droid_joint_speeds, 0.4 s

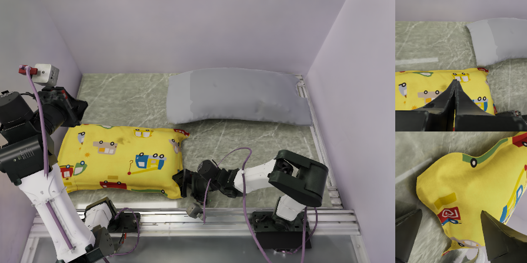R joints 64 94 29 23 -21 -104, 143 55 44, -1 78 -62, 5 62 78, 81. L joints 27 54 90 -58 39 5, 233 308 428, 93 -23 -30, -18 -97 17, 0. Camera -175 6 965, 51 -1 -86, -1 -100 1

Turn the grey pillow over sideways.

[-0.08, -0.11, -0.03, -0.12, -0.07, -0.02, 0.05, 0.00, 0.00, 0.00, 0.00, 0.00, 0.00, 1.00]
